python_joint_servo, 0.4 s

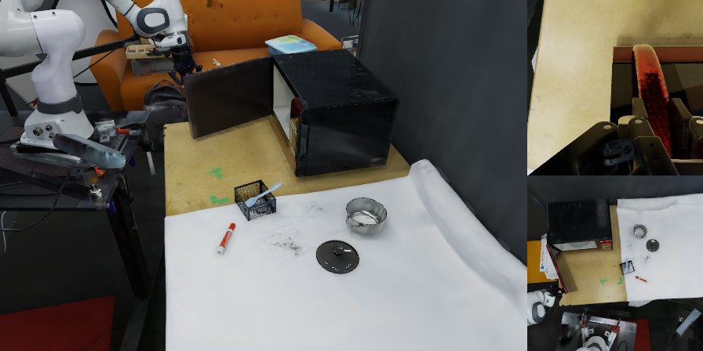R joints 120 49 -62 -135 41 142 82, 347 316 197, 19 -30 -93, 84 55 0, 25. Camera 670 -1122 899, -2 79 -62, 100 2 0
arm.servo_j([2.087, 0.852, -1.089, -2.353, 0.715, 2.477, 1.425])
arm.gripper.move(0.025)

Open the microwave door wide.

arm.servo_j([2.095, 0.913, -1.097, -2.236, 0.690, 2.341, 1.594])
arm.gripper.move(0.000)
